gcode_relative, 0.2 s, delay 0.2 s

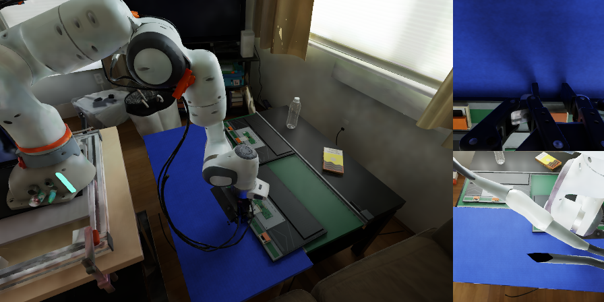R 507 -166 35, -1 -1 -100, -6 100 -1, 34. Camera 236 -642 856, 30 69 -66, 92 -40 0

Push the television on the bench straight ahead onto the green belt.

G91 G1 X7.8 Y0.2 Z0.2 A0.1 B0.0 C0.1 S34.0
